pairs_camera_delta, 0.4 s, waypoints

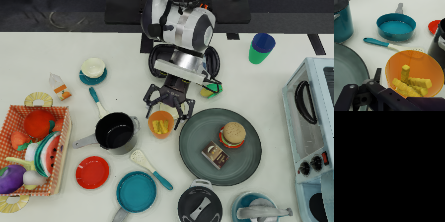R -18 40 742, -36 93 8, -92 -37 15, 88. Camera 749, 0 -45 -89

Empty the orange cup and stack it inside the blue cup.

position x=+0 y=+8 z=+4 rotation rx=-0.3 ry=+1.8 rz=-0.4 grip=+1
